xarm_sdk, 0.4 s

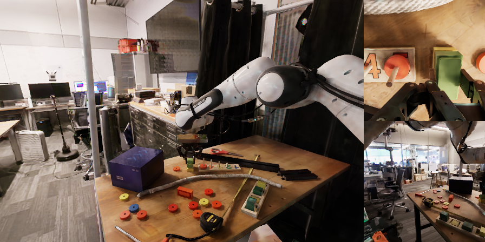R 737 -138 42, 0 0 -100, 72 70 0, 32. Camera 132 481 487, 71 -66 -25, -69 -72 -3
arm.set_servo_cartesian([737.0, -137.8, 42.2, 180.0, 0.0, 134.3])
arm.set_gripper_position(331)

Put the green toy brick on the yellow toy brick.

arm.set_servo_cartesian([736.9, -138.5, 32.4, 180.0, 0.2, 134.2])
arm.set_gripper_position(0)
